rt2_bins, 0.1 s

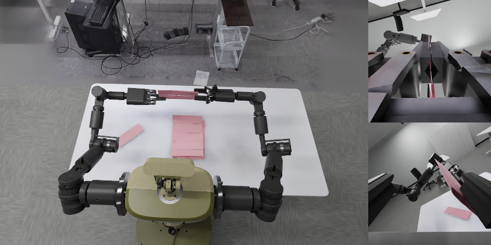R 507 -87 457, 0 100 1, 85 1 -52, 76. L 549 81 349, 2 -100 -3, 97 1 22, 1. Camera -142 -41 1379, 46 0 -89, 4 -100 2

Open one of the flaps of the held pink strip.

0 131 128 130 127 143 127 1 129 128 130 128 141 128 255
